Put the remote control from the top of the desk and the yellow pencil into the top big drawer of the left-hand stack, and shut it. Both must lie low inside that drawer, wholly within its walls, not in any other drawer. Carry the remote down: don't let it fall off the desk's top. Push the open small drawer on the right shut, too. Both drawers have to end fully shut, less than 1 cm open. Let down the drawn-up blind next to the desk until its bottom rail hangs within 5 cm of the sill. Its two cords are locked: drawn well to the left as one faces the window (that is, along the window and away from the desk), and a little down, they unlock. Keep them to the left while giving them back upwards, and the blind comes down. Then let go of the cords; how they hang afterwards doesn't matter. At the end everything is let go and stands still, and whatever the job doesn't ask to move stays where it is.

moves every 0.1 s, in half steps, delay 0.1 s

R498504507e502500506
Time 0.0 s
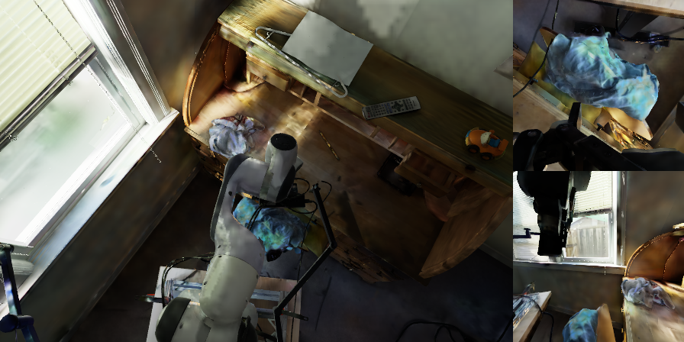C572 R511791319497597476400496496088e471700228

R490518527501502497500e506500519
R479540556503506497500e514500542
R465562579504508494500e517500564
R455578597506512492500e515504582
R439592609507514489500e505510597
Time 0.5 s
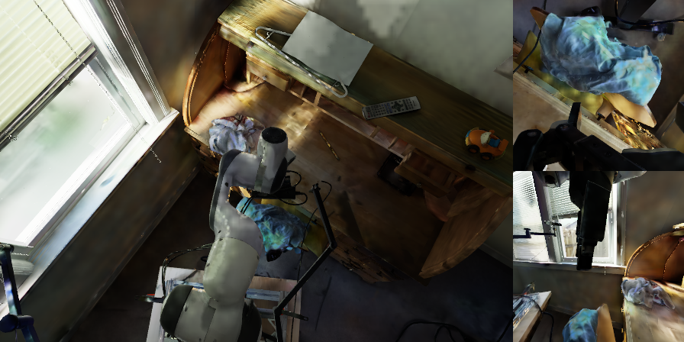C572 R502806337501598480400502504088e471701242

R422606615508514487500e493516610
R412620614510516486500e474526618
R398628610513516483500e455536618
R389630603516516480500e429544615
R377636598522518478500e401556607
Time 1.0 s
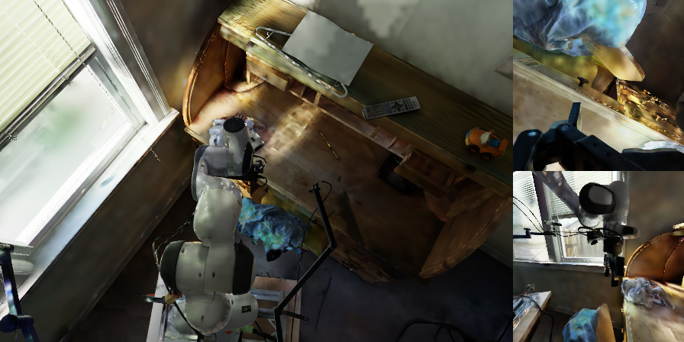C572 R480833361512599488402514517088e463708265

R371642587526514477500e383570598
R386624570529512480500e380574570
R387602559534508482500e377574541
R383592548535504486500e372580522
R387582540536500488500e375582504
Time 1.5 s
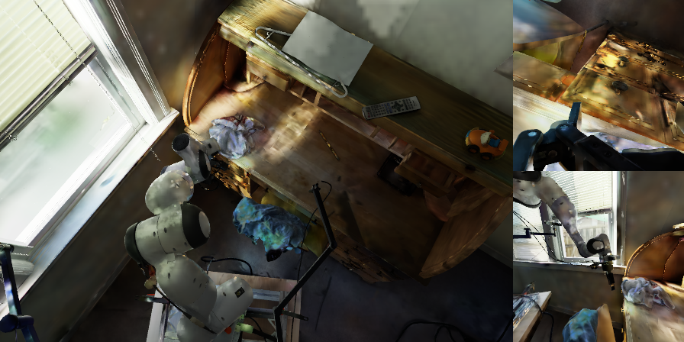C572 R446866379528595513408523531088e434726282

R398564534535498492500e387580489
R403548526534496495500e402574478
R415536518529494499500e416564471
R429526513523494501500e435554471
R451514510518496503500e456540477
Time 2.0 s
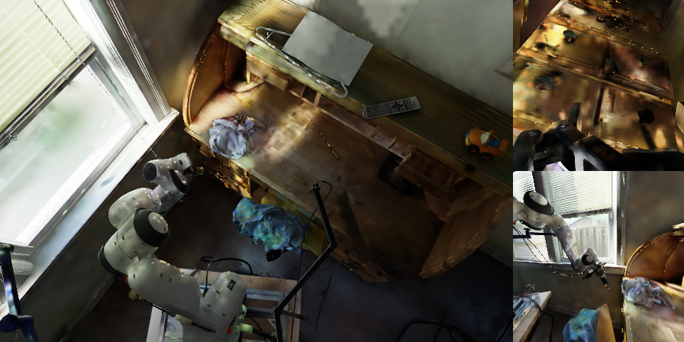C572 R421879384530587540407517533088e410743279

R473506507511498501500e477522487
R491500503e492508494
R499498504
hold
hold
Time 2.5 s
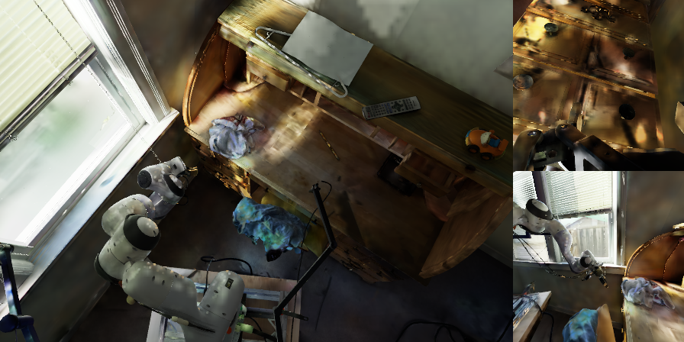C572 R418880385529585544407515533088e406749277

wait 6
R504514526503502503490
R509528552504506505490
R511538570504508507492
R505524547502504506500
R499520540502504506489
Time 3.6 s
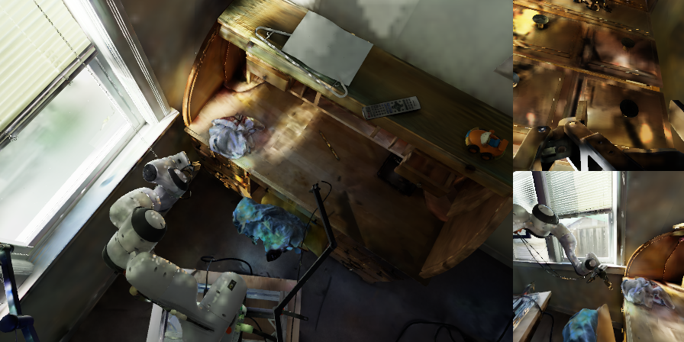C572 R420886396528585545408510537078e409757285

R503524546502508506489
R510536566504508507490
R508526548504504505500
R503520535501502504493
R499518530501502502493
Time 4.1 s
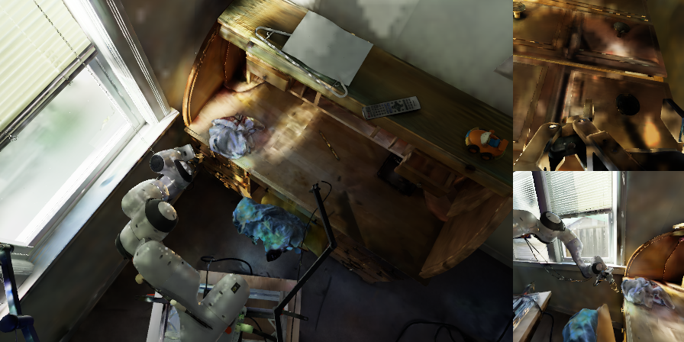C572 R422892407527585546409506542065e413765292

R506524536501504502495
R509524533503504503500
R501510515
R499508509500500500494
R503510508500500500494
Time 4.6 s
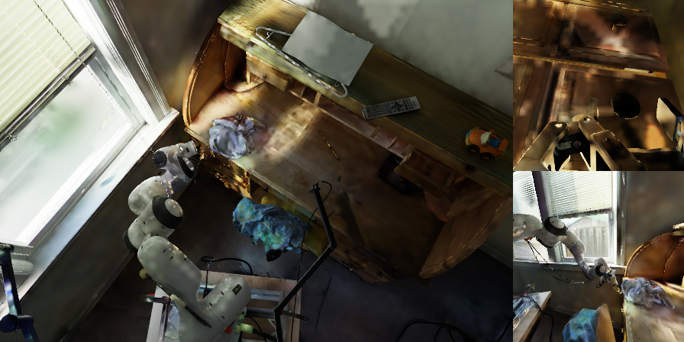C572 R423897413527584546410505544056e416772296

R506512513
R506512511
R501510510
R501510510
R504510511
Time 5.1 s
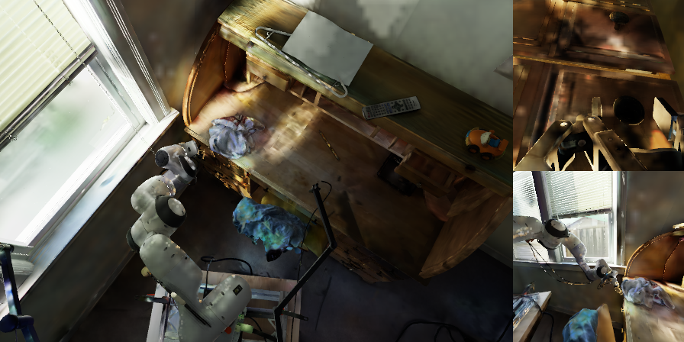C572 R425900415527584547410504544054e417775297

R503506508
hold
hold
hold
hold
R497496499498500501487
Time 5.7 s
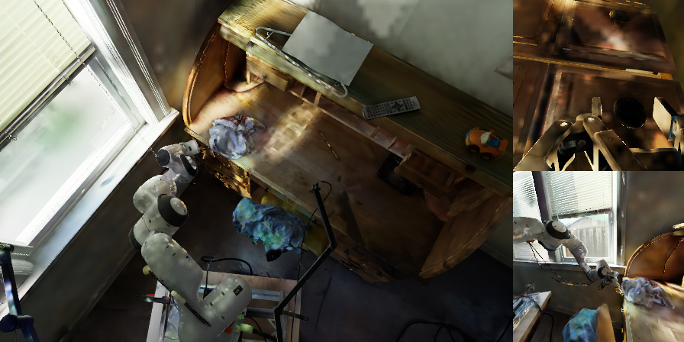C572 R425900416527584547410504544054e418776298

R497496499498500501487
R500496500500500500460
R502500499500500500460
R502502499500500500460
R502500499500500500469
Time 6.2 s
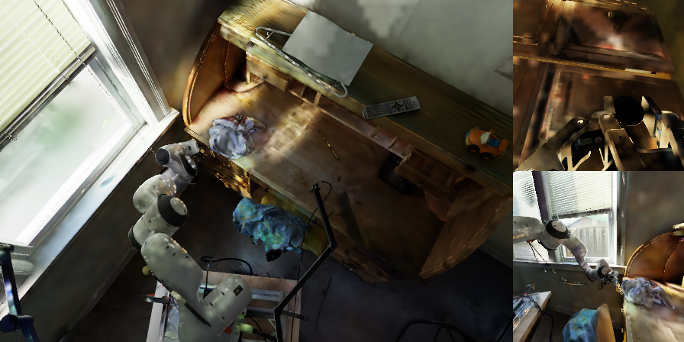C572 R425900416526585546410504544032e417775297

R490500482500500500469
R478502465500500500469
R463502441497500503490
R456500431494500506490
R461500439494500506490
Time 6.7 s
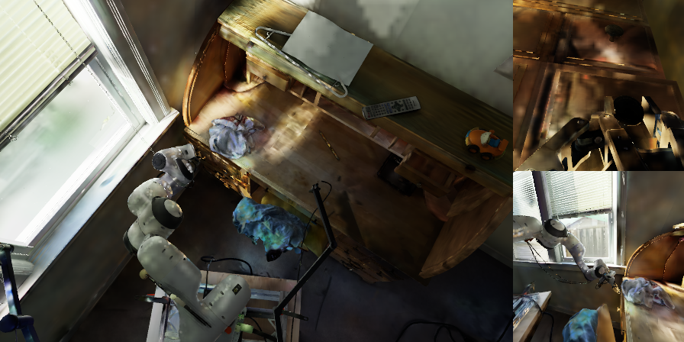C572 R417900406524586544410503543032e413771294

R464500444494500506490
R464500443496502506490
R456500432494502506490
R456500431494502506490
R456500432492500507490
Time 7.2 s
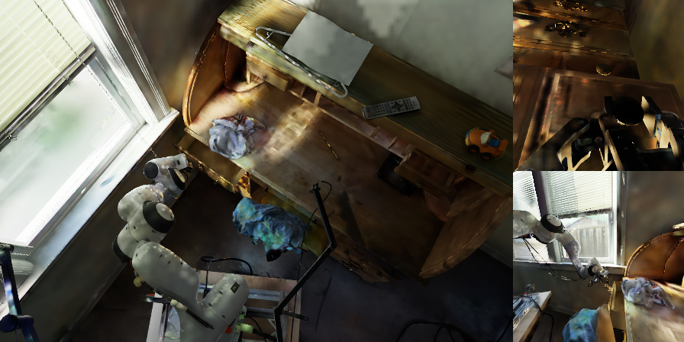C572 R407900391520590539410501544032e409763288

R460500437492500507490
R459498436492502507490
R459498434494502506490
R456498432494502506490
R459498434494500506490
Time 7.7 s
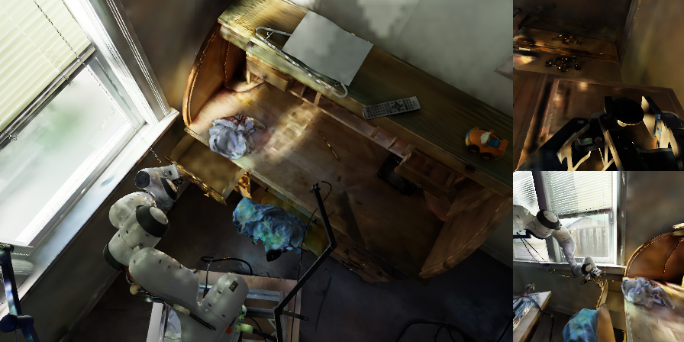C572 R397900376515593534410499544032e407756283

R460498437494500508490
R460498437494502508490
R459498436494502506490
R459498434492502507490
R459498434492502507490
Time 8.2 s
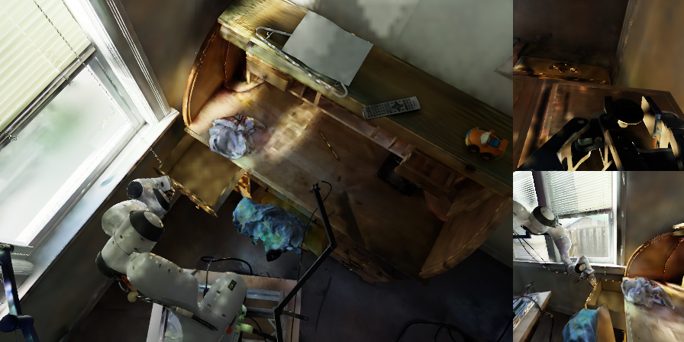C572 R386900360510595528410496544032e406751279

R476496460495502504529
R493496485498500501529
R504496501500500500529
R503496503500500500520
R492460484500500500511
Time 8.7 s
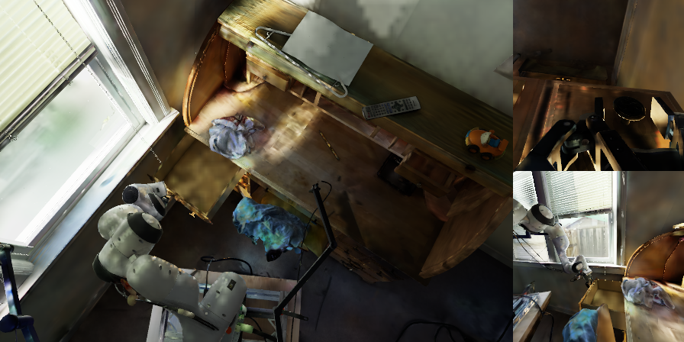C572 R385900357509596527411496545059e406746275

R484420465503500501500
R499390466505502503506
R518392479509502503506
R531400498512502504509
R526398496512500504505
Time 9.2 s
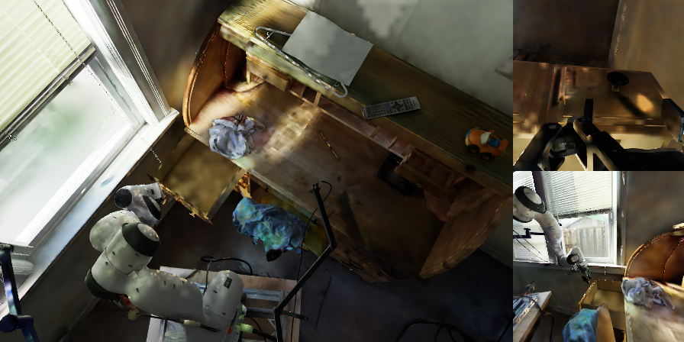C572 R385876353506594532411490545068e411731264

R522394490510500505509
R525394492510500505505
R518440496505502503500
R507484496
R499508503
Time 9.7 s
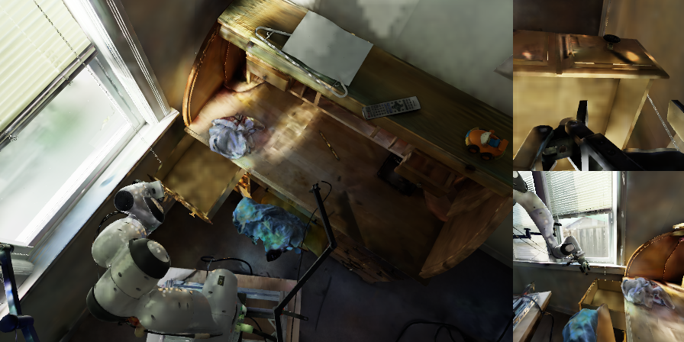C572 R389857351503593537412484545077e420717255

R497504505
hold
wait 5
R503494508e505498503
R511476528501498502500e520490510
R528448558503498503500e546478523
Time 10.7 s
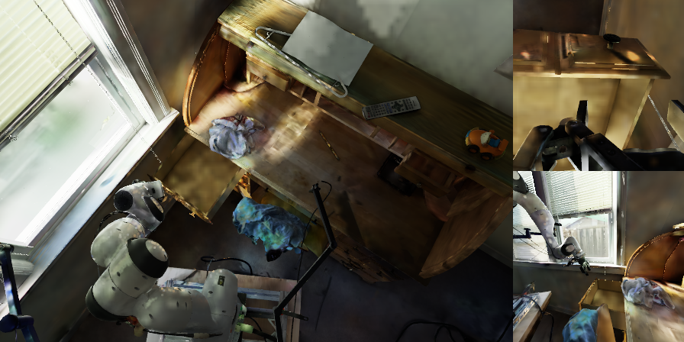C572 R390854355502592539412483544077e424716257

R553418588e573466530
R581392610505500503500e594460530
R614366626509502501500e608458521
R656346631514502497500e621460508
R703324628518506490500e627462489
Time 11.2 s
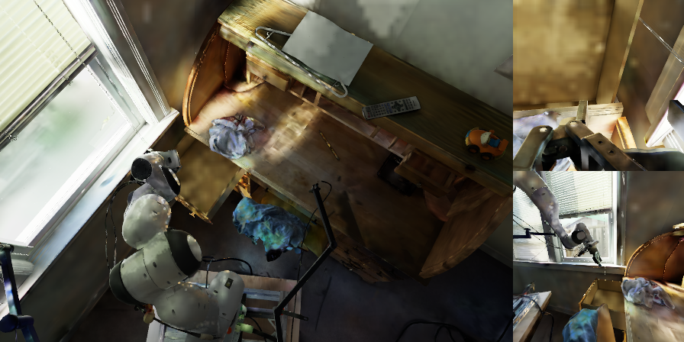C572 R421820388502588548413478544077e447708259

R748304611522510484500e628466468
R785296577522514478500e619472447
R671384531512510485500e566486463
R682382509511512484500e554490454
R735350491515520476500e556492441
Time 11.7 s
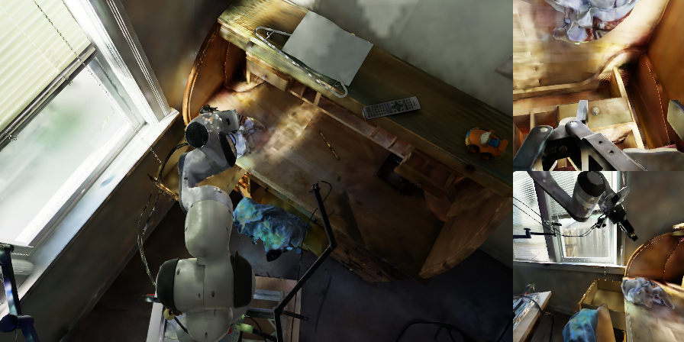C572 R470784402517579560414482548077e470702250

R723364486514518478500e553492444
R692380442508516480500e546494430
R691384434509522476500e525500443
R694384443509522478500e524500452
R645406418505516484500e521502438
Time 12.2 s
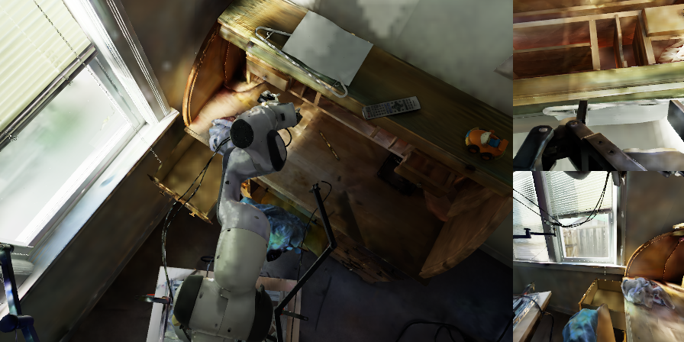C572 R536742388546562563423493564077e479701236

R622426423501518483500e509502457
R671390400505524477500e508504449
R586442429503510489500e507504458
R511498488e500500494
R496508508
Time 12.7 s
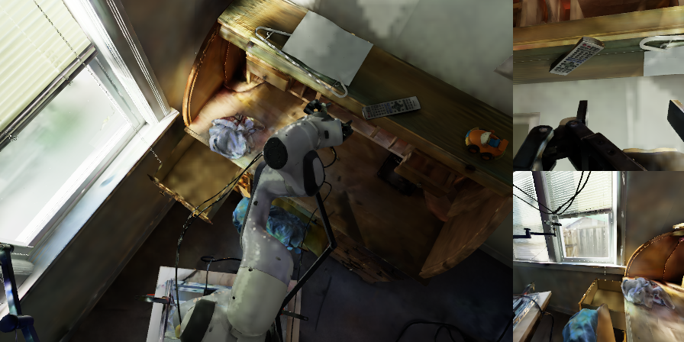C572 R559728373560555558431500572077e482702225

hold
hold
hold
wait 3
R506498500498502501500e499500504
R522488501498508501500e494498519
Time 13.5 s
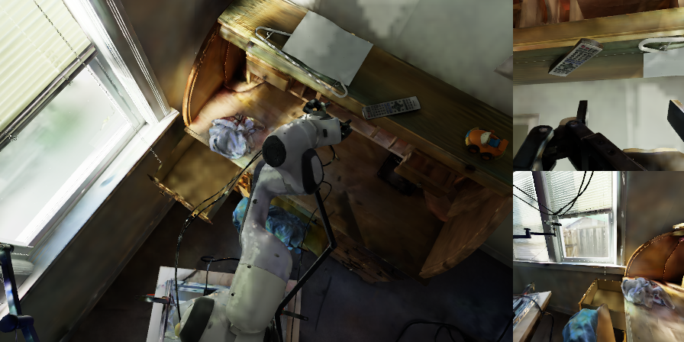C572 R560728373561556556432500573077e481701229

R544474504497516499500e486496541
R561466513497522497500e480494566
R567464518496526499500e480498585
R571464523494528500500e484504598
R572472526494530502500e492514608
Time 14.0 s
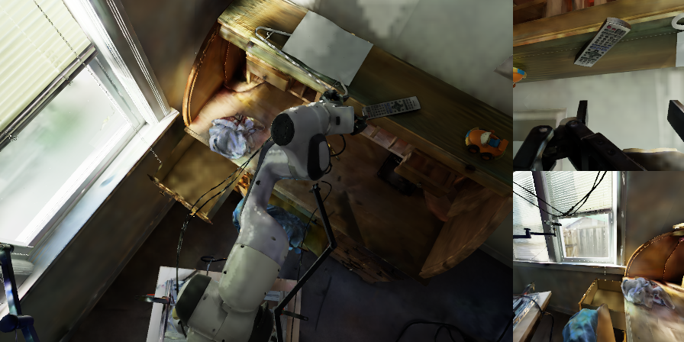C572 R574720375570557542447503585077e479702242

R569490536496530506500e503524615
R566510541494528508500e514536618
R560524545495524510500e524546614
R559542544496520514500e536556606
R558562540496518518500e547564596
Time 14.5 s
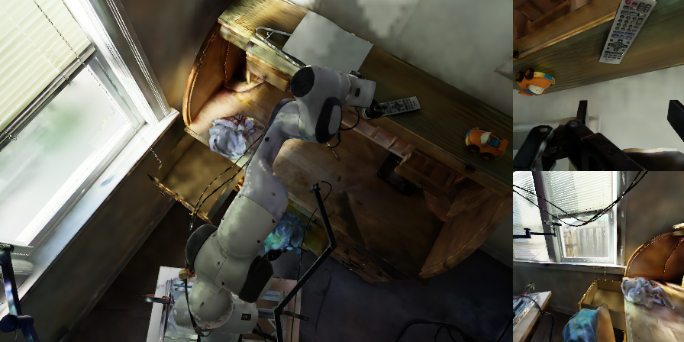C572 R590725384573565522468503595077e483711268

R548572537496516520500e551570584
R539576533498512520500e551570571
R535574524499510517500e548564554
R530564515499508517500e542556539
R521550512500504513500e535546528
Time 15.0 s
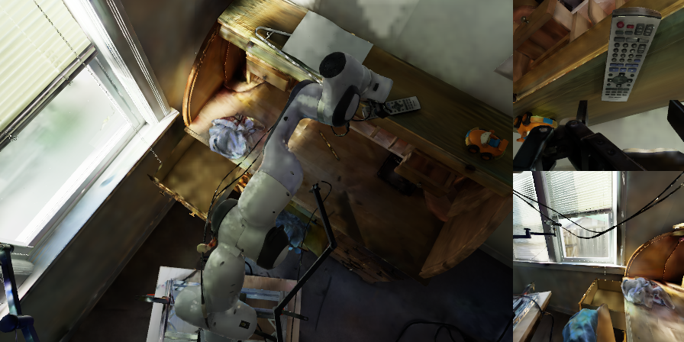C572 R601746391562577513479501598077e493725285

R511528509501502508500e520528516
R503510503e508510506
hold
hold
R504504499
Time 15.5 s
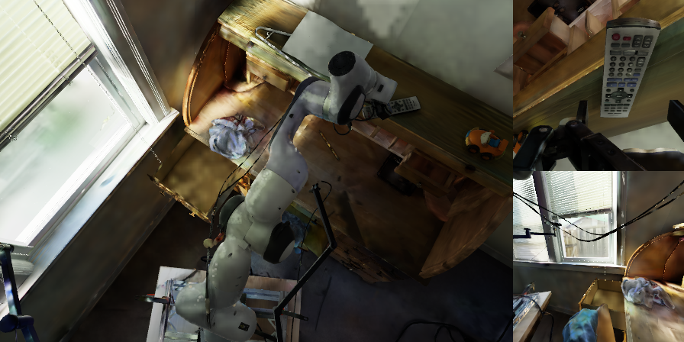C572 R602748391560579512480500598077e497730287

R504504499
hold
hold
hold
R505506503
R508510504
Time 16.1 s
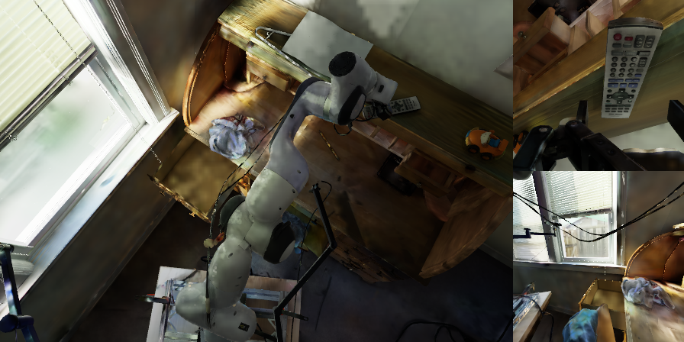C572 R602749391560579512480500598077e497730288

R508510504
R508508504
R506508504
R506510504
R506512504500500500495
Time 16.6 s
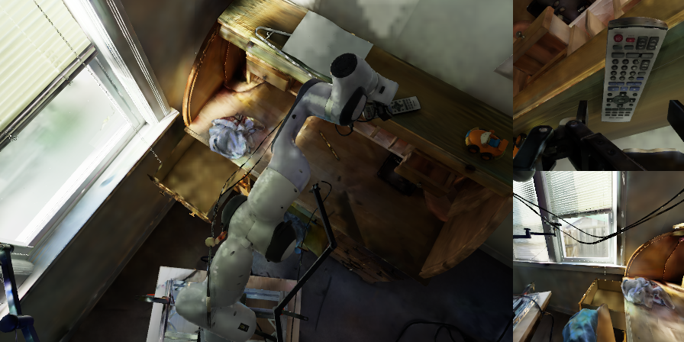C572 R604752392560579512480500598076e498732288

R506510504500500500495
R508508504
R508508504
R507510502
R505510503
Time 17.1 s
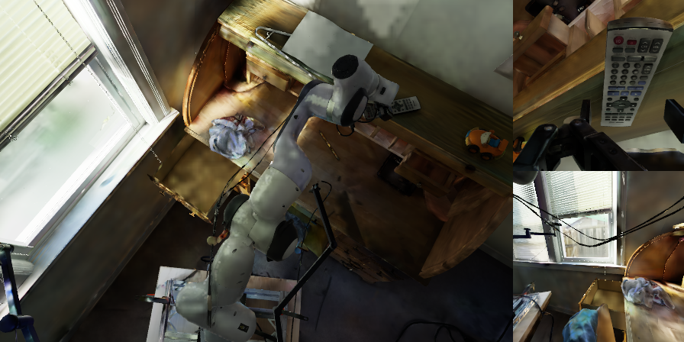C572 R606755393561579512480501598072e499734289

R506510504
R506510504
R506510504
R506510504
R506510504
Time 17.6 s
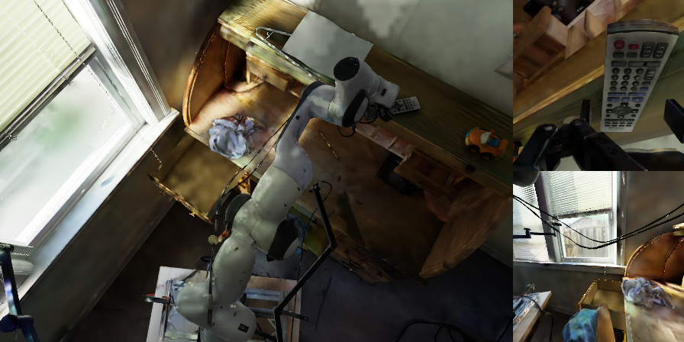C572 R607757393561579512480501598072e500735290

R505510503
R507510502
R507510502
R505510503
R505510503
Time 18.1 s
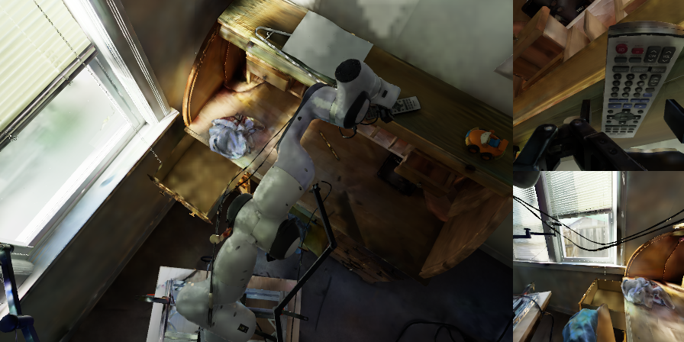C572 R609760394561579512480501598072e501737290

R503510503
R503508501
R501508502
hold
hold
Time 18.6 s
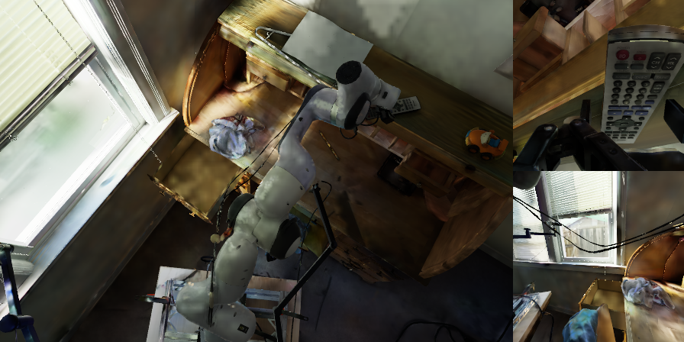C572 R610762394561579512480501598072e501737291

hold
hold
hold
hold
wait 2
R500498500500500500460
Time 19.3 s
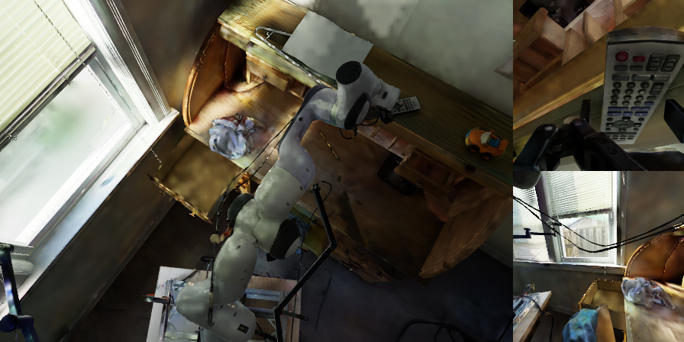C572 R610762394560579512480500598072e501737291

R500498500500500500460
R500498500500500500460
R500500500499500498460
R500500500499500498460
R500500500500500500460
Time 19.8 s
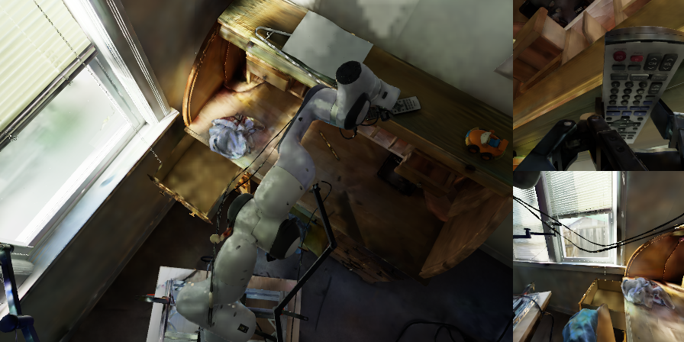C572 R610762394561579512480501598049e501737291

R502500499500502500460
hold
R496478495
R491456486
R480436471
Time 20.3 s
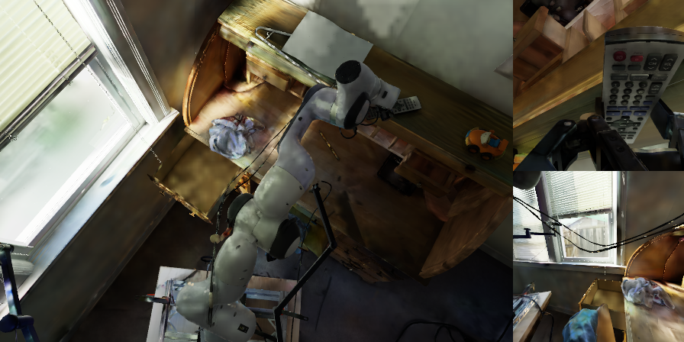C572 R609758393561578512480500598049e500735289

R473436463
R469440458
R470440453
R482466470
R494492489
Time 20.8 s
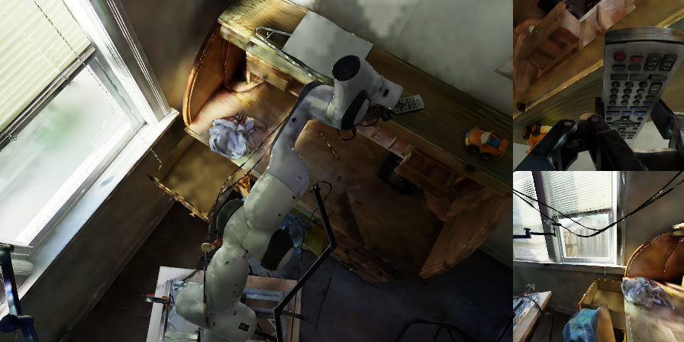C572 R602742383560579512480500598049e495724283

R505510503
R503502503
R500494500
R499496498
hold
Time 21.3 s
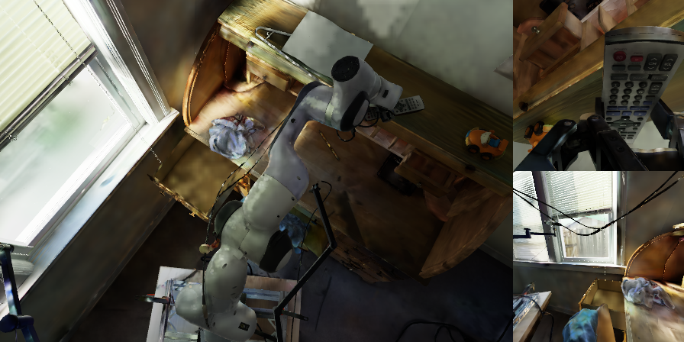C572 R603743384561579512480501598049e494723281

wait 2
R494500502500496500490e496494495
R475500508496486501490e489484487
R446498516492472503490e478468473
R413496523489460504490e467456458
R384496526485448501490e458446444
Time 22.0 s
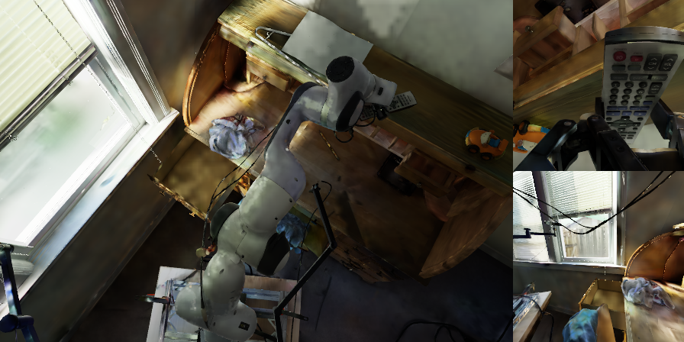C572 R592742387557580518462506592049e489718276

R355496527482438497490e452442432
R331496523481430494490e447442419
R309496515481426487490e444446409
R299498504482422483490e444452403
R293504491482422479490e447462400
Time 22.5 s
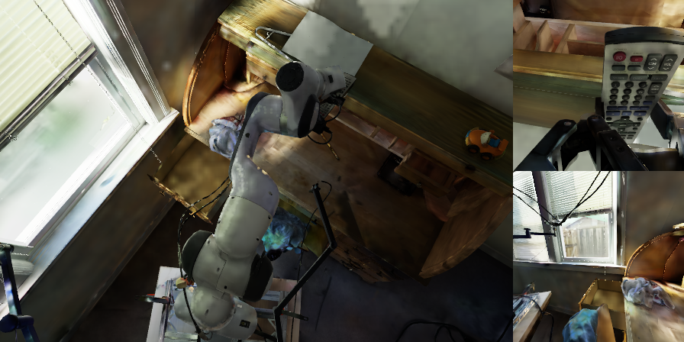C572 R540741393544581539413529540049e475705255

R303506478481426475490e452472400
R318510466484432472490e454480406
R344514462487440473490e459488417
R377516461489452474490e468494429
R413514468491466480490e478498448
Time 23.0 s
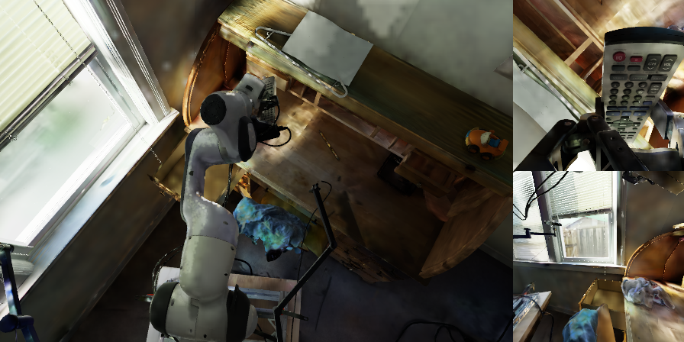C572 R500743386539578550415550487049e466700236

R450510483496480489490e486500471
R485502494499492496490e494500489
R503500501
hold
R497498503
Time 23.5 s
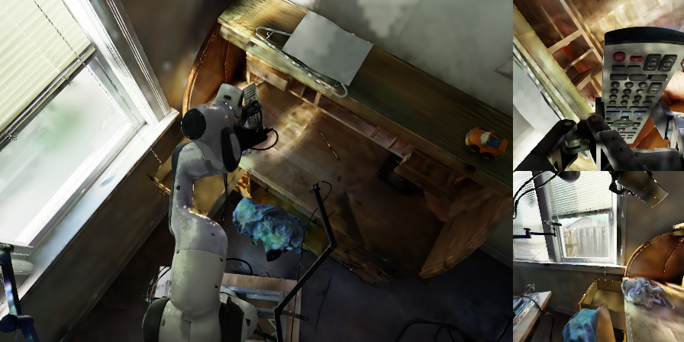C572 R494745383538577551419554479049e464700230

R497498503
hold
hold
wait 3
R486520509499496503490e501500508
R447576530492484509490e504500532
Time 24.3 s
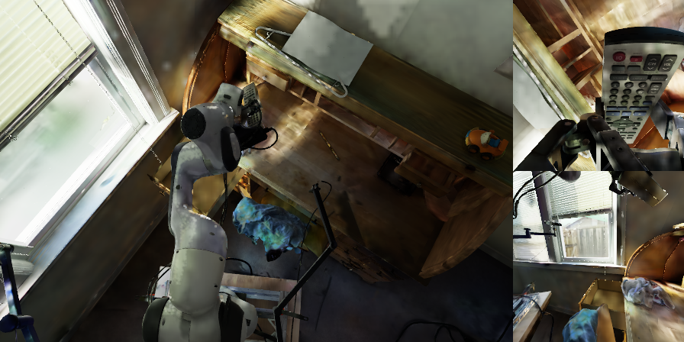C572 R493745384537577551419554478049e464700234

R395652552485468518490e510502566
R353714558479458526490e514508599
R328746541477454531490e513518616
R316758511477456533490e510530623
R320756480480462534490e504540625
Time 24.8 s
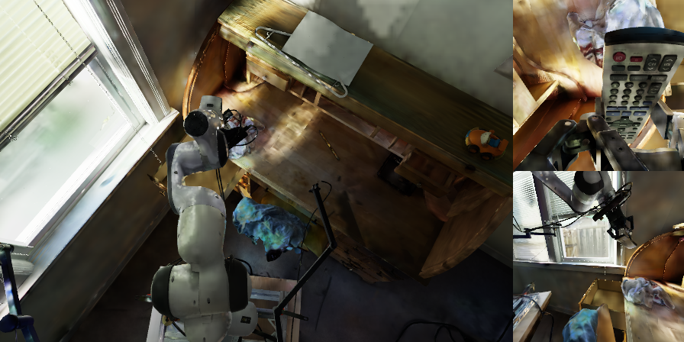C572 R449808392496592539426523437049e466705259

R340740450481470532490e503550617
R368712428484478527490e499554604
R397674420487486519490e494552584
R430626429491490511490e493542559
R459570455496494506490e494526534
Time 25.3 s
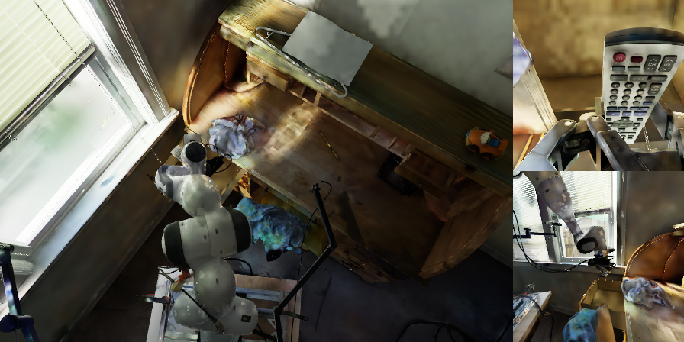C572 R421854375474594524434501425049e466715280

R489520485e497508509
hold
hold
hold
hold
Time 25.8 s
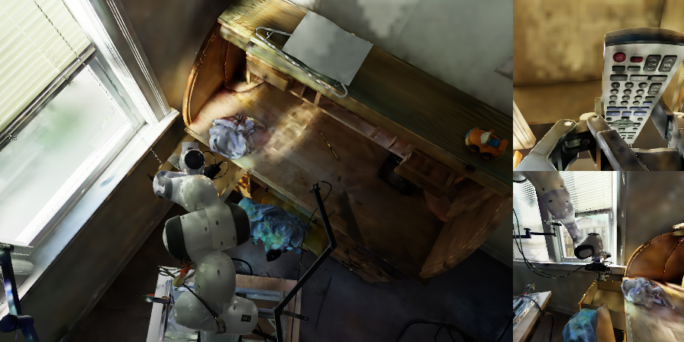C572 R420857374473593524435500424049e466719285

hold
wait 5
R503528509
R507556521
R508576529
R506574532
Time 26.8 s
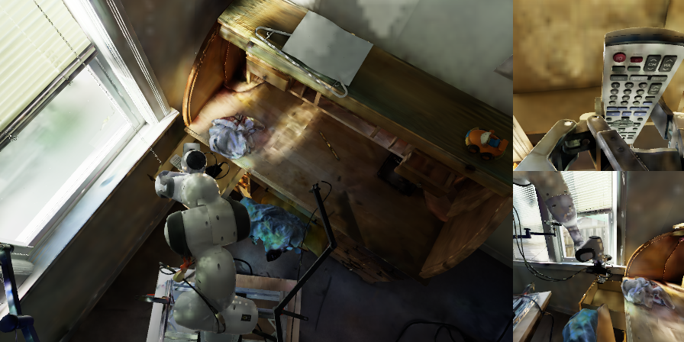C572 R421868376473593523435500424049e466725291

R505564528
R505564528
R506568525
R505570521
R503552516
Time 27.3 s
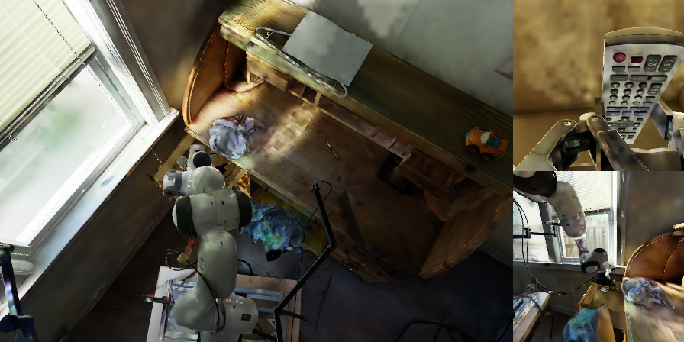C572 R423883381473594523435500424049e467737301

R501546510
R501546508
R500550506
R500546506
R499536504
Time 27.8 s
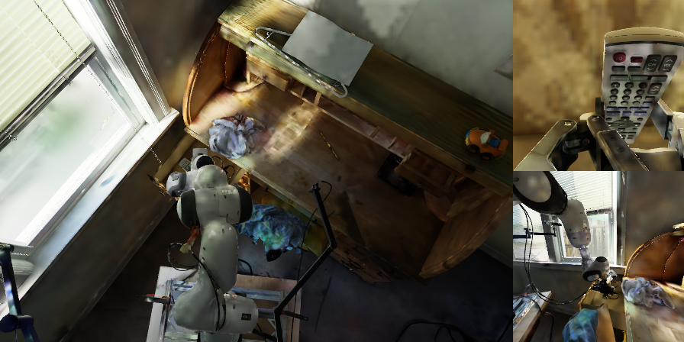C572 R423896382473594523435500424049e467748307

R497534505
R499536503
R499536503
R499528504
R497524505
